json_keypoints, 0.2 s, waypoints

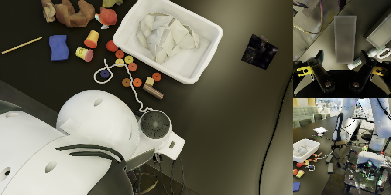R 396 -74 71, -1 0 -100, 72 69 -1, 80. Camera 286 -114 1029, 25 14 -96, 48 -88 0
{"arm": {"points": [397.0, -73.9, 190.6, 359.7, -109.1, 71.1, 431.8, -39.5, 70.1]}}

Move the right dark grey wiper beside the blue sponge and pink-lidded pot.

{"arm": {"points": [403.0, -74.9, 190.5, 366.3, -109.5, 70.6, 438.6, -40.1, 70.3]}}
